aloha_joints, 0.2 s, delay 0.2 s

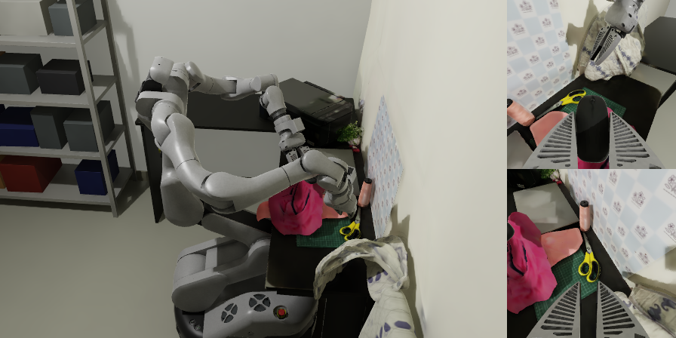R joints -30 -63 -44 -93 22 -51 67, 355 -258 175, 29 47 -84, 85 -53 0, 27. L joints 45 49 36 -131 -77 68 8, 244 -47 200, 40 -65 -65, -85 -52 0, 58. Base. Camera 6 -1528 1236, 2 83 -56, 100 -2 0
[0.790, 0.856, 0.622, -2.284, -1.351, 1.183, 0.133, 0.48, -0.527, -1.100, -0.771, -1.623, 0.390, -0.897, 1.177, 0.23, 0.000, 0.000, 0.000]

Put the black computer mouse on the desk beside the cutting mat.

[0.701, 0.780, 0.767, -2.265, -1.424, 1.152, 0.271, 0.43, -0.527, -1.100, -0.771, -1.623, 0.390, -0.897, 1.177, 0.23, 0.000, 0.000, 0.000]
